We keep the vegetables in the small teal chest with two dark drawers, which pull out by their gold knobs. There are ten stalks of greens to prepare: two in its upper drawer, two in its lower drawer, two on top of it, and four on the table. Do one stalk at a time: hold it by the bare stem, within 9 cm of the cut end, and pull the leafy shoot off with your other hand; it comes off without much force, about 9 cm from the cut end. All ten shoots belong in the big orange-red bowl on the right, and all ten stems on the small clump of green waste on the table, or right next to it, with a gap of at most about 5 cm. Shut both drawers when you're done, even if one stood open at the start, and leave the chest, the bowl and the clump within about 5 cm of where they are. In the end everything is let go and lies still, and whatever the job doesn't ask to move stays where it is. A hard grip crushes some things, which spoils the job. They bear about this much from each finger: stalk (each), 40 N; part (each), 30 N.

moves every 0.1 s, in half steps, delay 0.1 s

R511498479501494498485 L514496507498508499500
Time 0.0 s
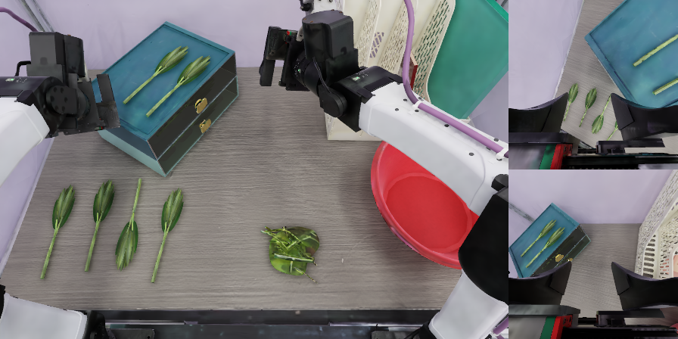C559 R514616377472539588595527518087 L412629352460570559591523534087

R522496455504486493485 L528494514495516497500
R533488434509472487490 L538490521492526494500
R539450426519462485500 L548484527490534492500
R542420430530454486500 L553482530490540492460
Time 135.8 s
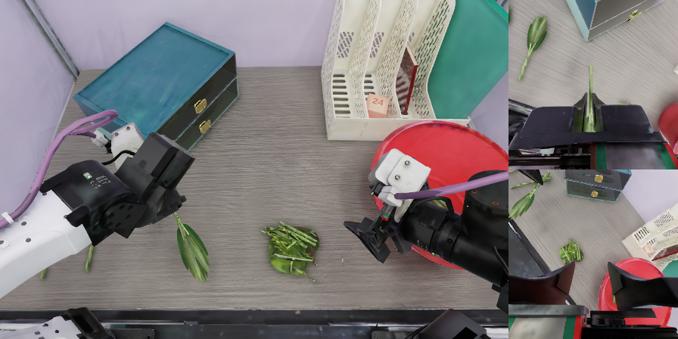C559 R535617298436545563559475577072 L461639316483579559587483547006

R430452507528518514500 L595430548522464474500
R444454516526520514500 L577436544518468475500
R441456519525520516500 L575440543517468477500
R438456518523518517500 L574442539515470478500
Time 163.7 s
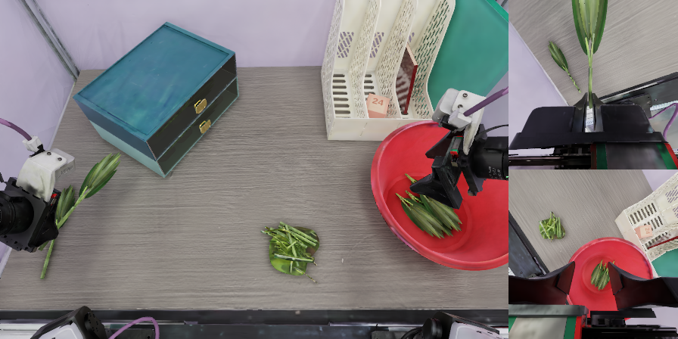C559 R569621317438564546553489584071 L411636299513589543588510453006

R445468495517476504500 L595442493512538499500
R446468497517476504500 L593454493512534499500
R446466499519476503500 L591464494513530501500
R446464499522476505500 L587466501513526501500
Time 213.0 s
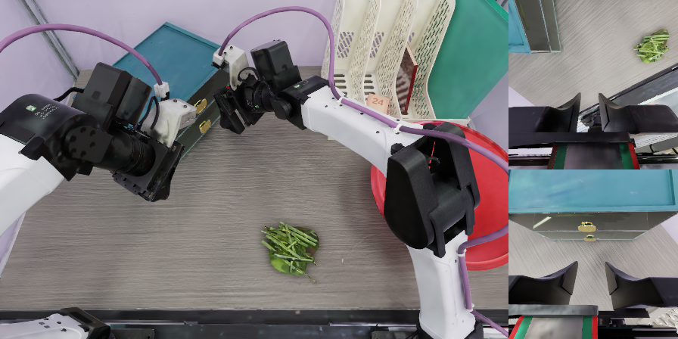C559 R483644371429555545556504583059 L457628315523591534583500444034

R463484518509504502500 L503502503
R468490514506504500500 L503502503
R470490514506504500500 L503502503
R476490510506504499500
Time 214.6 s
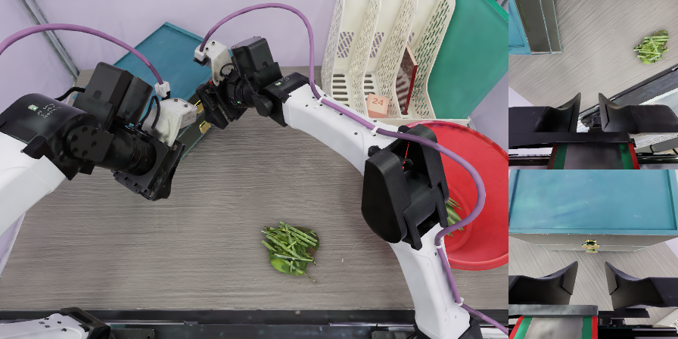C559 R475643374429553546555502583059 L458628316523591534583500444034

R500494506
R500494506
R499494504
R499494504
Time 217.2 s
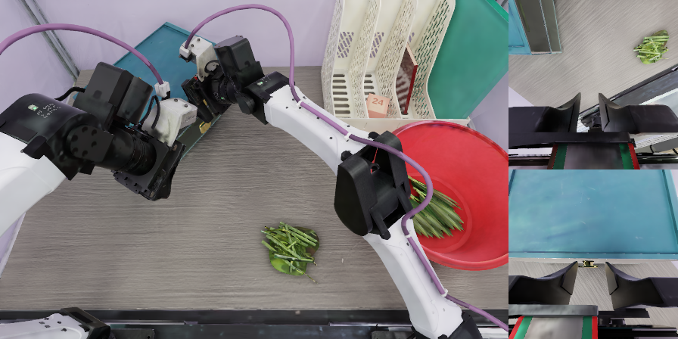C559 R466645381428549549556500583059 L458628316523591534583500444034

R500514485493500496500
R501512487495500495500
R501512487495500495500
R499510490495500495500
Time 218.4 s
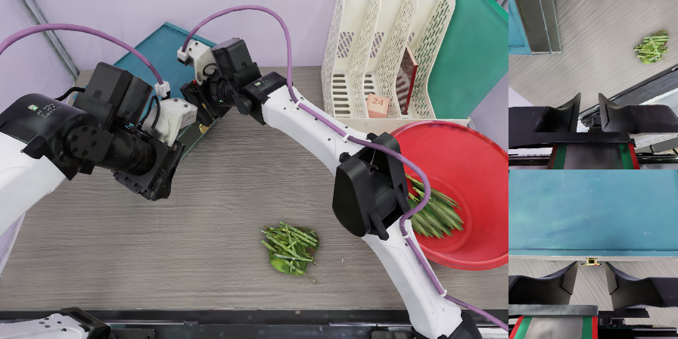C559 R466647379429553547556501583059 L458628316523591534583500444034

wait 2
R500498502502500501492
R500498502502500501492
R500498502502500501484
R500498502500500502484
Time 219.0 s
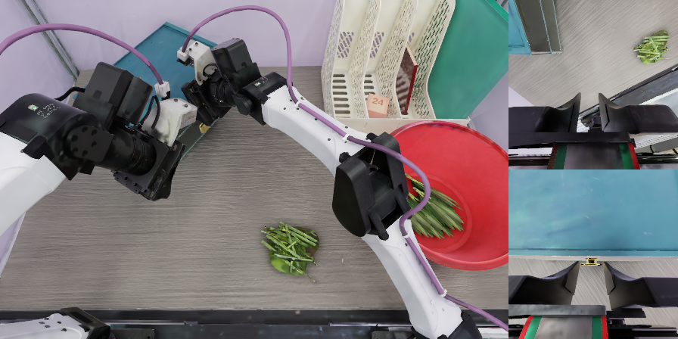C559 R466647379429553547556501583051 L458628316523591534583500444034

R500500502500500502484
R502500500500500500484
R500500500500500500485
R500500500500500500492
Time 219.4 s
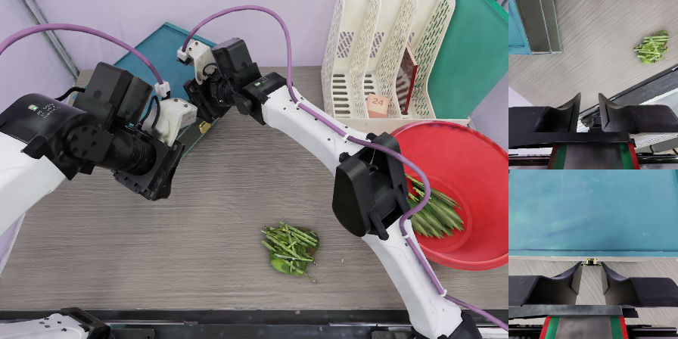C559 R466647379429552548556501583039 L458628316523591534583500444034

R502500500500500500492
R512502491500500500492
R522502482
R547502464
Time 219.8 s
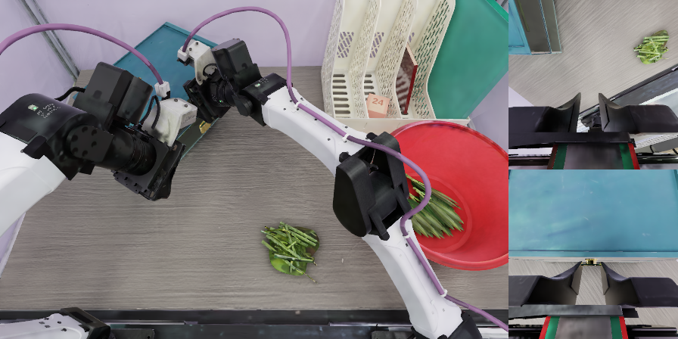C559 R466647379428550549557501582039 L458628316523591534583500444034

R567502448
R559502454497498495490
R561502454495498495490
R562502451497496497490
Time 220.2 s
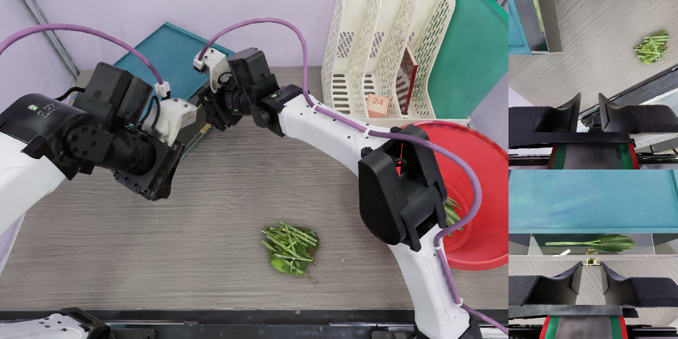C559 R474647373429550550557500582039 L458628316523591534583500444034

R562502451497496497490
R569500447495496495490
R569500447495496495490
R573500445495496495490
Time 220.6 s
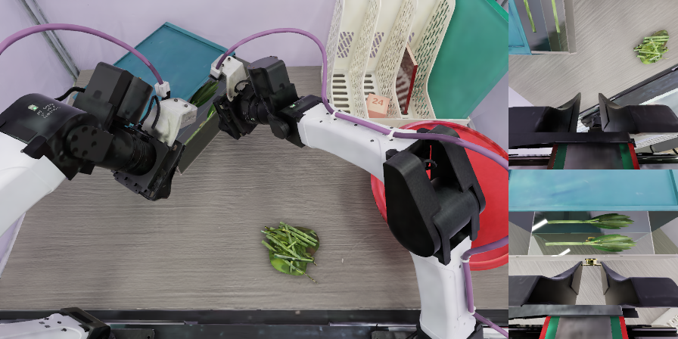C559 R482647368429550550558500582039 L458628316523591534583500444034

R573500445495496495490
R566500450495496497490
R559498456495496497490
R541498467495496497490
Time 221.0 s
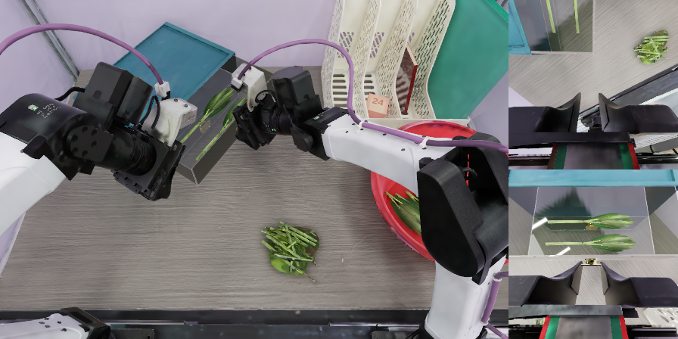C559 R493647360429550550558500582039 L458628316523591534583500444034

R536498470495496497490
R534498473497496497490
R532498473497496497490
R531498474497496497490
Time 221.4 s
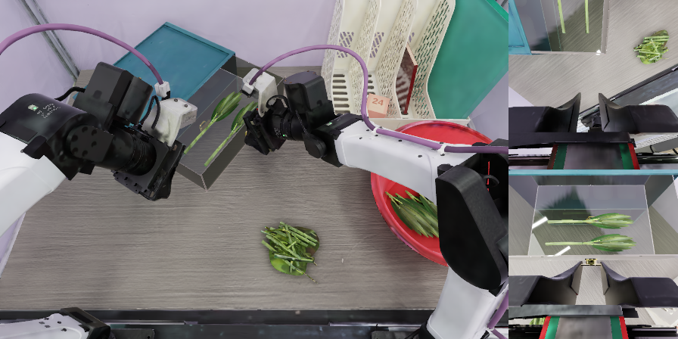C559 R497647358429550550558500582039 L458628316523591534583500444034

R527498477495496497490
R527496477
R524496480
R524496480
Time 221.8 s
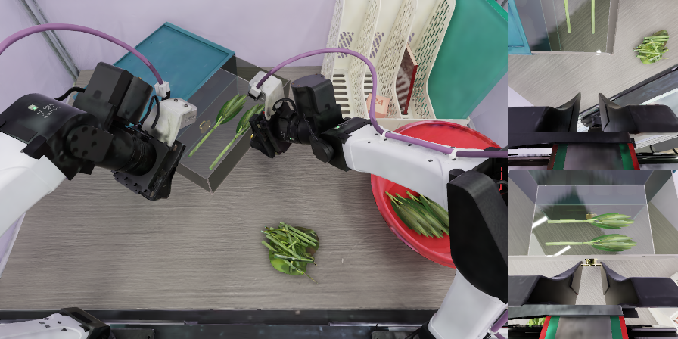C559 R500647356429550550558500582039 L458628316523591534583500444034

R526496479
R528496479
R522496480
R517496485
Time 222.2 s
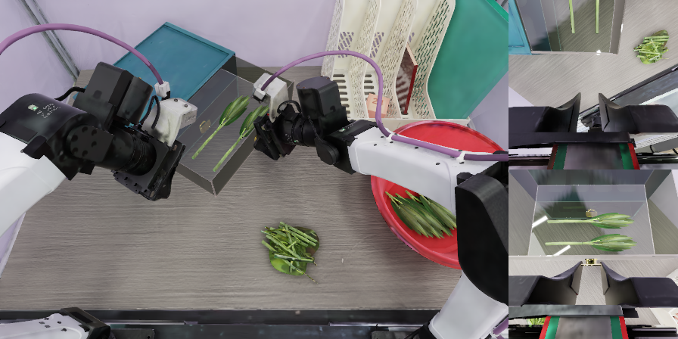C559 R502647354429551549558500582039 L458628316523591534583500444034

R514496488
R512496489
R512496489
R512496489
R512496489
R510496489
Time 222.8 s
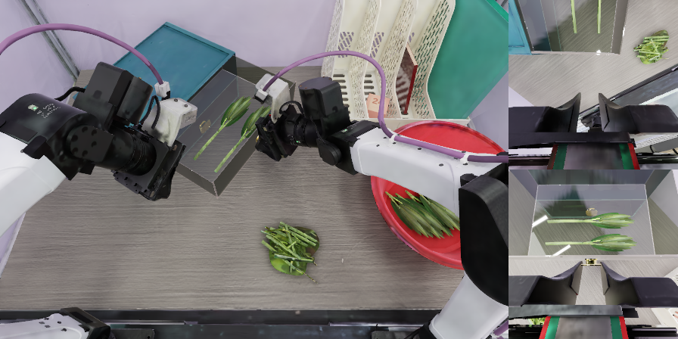C559 R503647353429552549557501582039 L458628316523591534583500444034

R504496493
R499496496
R498496499
R496496499
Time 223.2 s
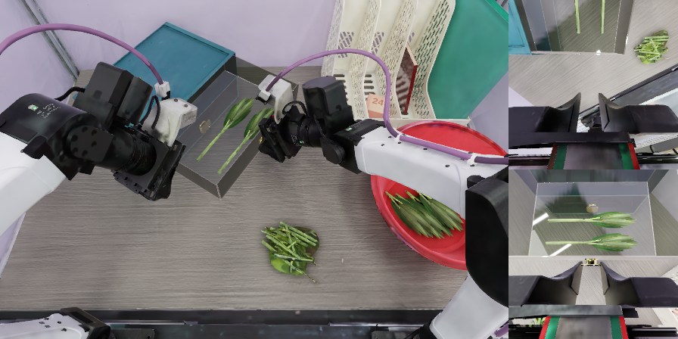C559 R504647353430553548557501582039 L458628316523591534583500444034

R496496499
R496496499
R496496501
R496496501
R496496501
R496496501
R496496501
R496496501502500501522 L522500521
R496496501502500501522 L543500541500500498500
R496498501502500501518 L541500541
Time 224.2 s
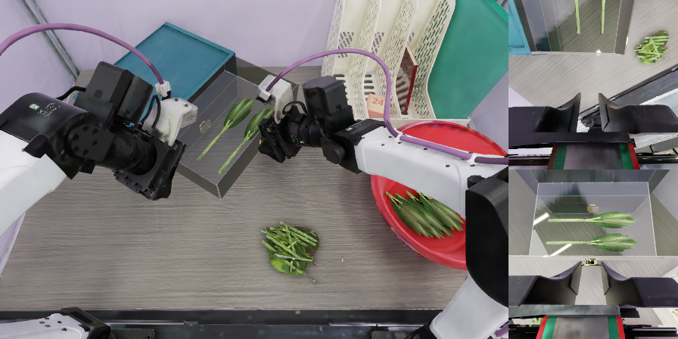C559 R504647352429553547556502583050 L458629317523592533583500444034

R501498504 L553498546500500494495
R501500506 L560494549500500494495
R501502506 L563490552502500491500
R509494502502504500512 L569496555500500492500
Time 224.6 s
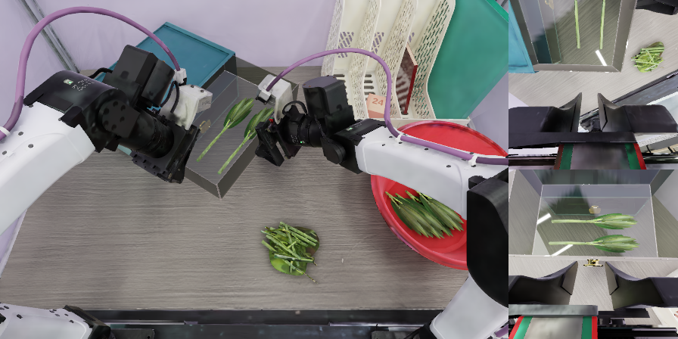C559 R504646352428552546555502583060 L466629326523592532583498445029

R514484499502504500512 L569502553500500492500
R530464486501504498509 L571504552500500492500
R542448477 L570508550500500492500
R559446463502498493500 L559512537500500492500
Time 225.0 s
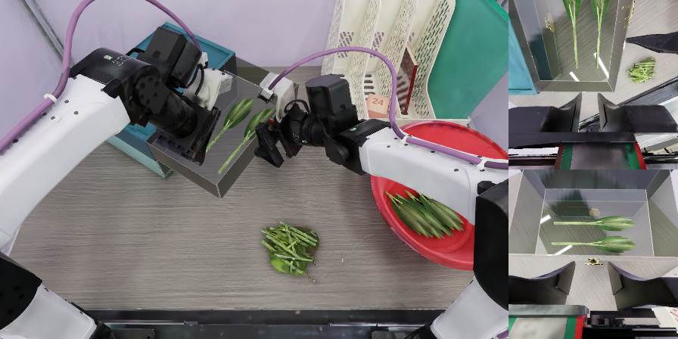C559 R505641351427549548556501583071 L474631335524592531584497445029

R567454454502490491500 L550512529500500492500
R569468446501484487500 L544512520500502492500
R550494454497484486500 L536504514500502492500
R546500447496482484500 L533506510502504491500
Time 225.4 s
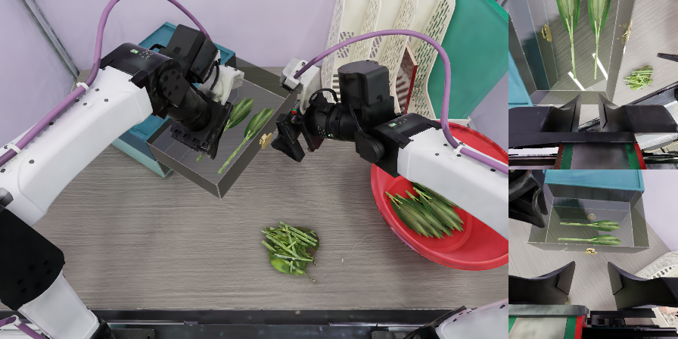C559 R515628346427546550554494584071 L478634339524592530584495446029

R549500440498478484500 L531510509502504493500
R560494433500476484500 L531516509502502493500
R548496447499480488500 L530516505500502494500
R546492445499480488500 L527522499499502494500
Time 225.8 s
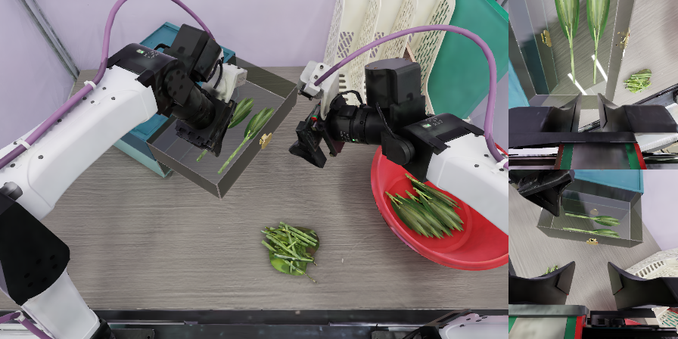C559 R522622340426547547547486587071 L479635341526591532584495447029

R546496439497476486500 L521526495499504494500
R557494432498474484500 L519530493497504495500
R544496446497480488500 L518526491497504497500
R541486442499478488500 L517520494
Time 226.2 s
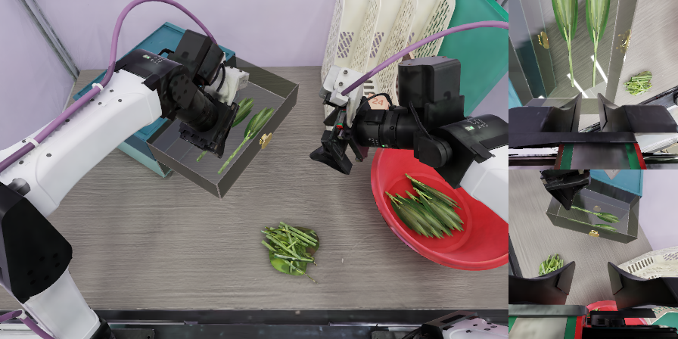C559 R530619333425549543539480590071 L480638342526591531584494447029

R541482440499476490500 L517524494
R554472435501474487500 L516530490497504497500
R539472451502478491500 L516524490497504497500
R536464446502476493500 L516514492
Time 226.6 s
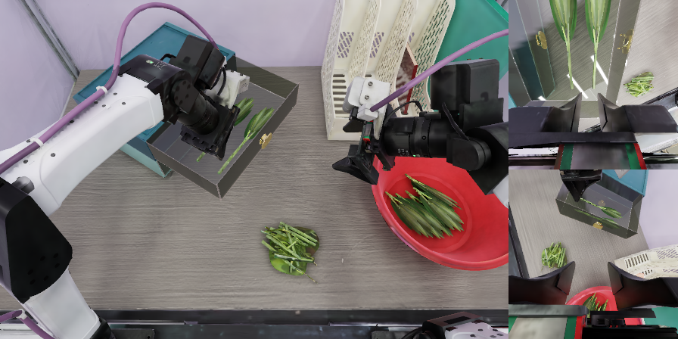C559 R538615326424552540531474592071 L480641342526591531584494447029

R533472444500474494500 L517508494
R536476446499476494500 L515508492
R532474449499478494500 L514510490
R522478449497478497500 L514510490
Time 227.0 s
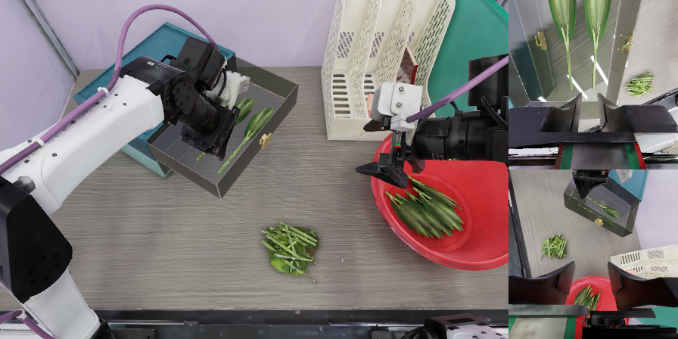C559 R543611322424553537524469592071 L480641342527591531584493446029

R517480454495480497500 L512508491
R514484459494484500500 L511504493
R504490468492488502500 L507502496
R503492470492488502500
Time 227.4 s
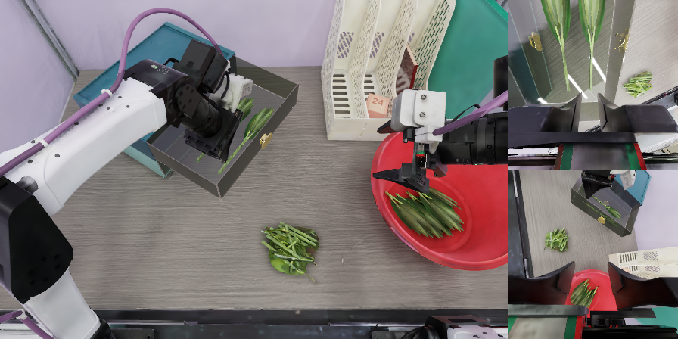C559 R548607317423555534516465592071 L482642341529591530583492445029

R501492473492490502500
R506486476493490504500
R506484476493492504500
R506486476493490504500
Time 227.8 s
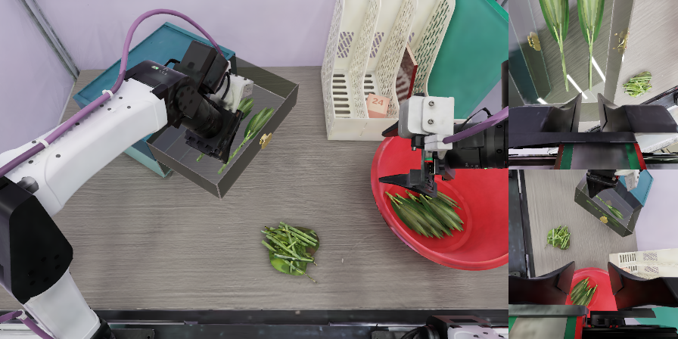C559 R549607315423555533513464592071 L482642341529591530583492445029

R502490477491492504500
R498494482489492505500
R494496485489494507500
R493496489489496507500
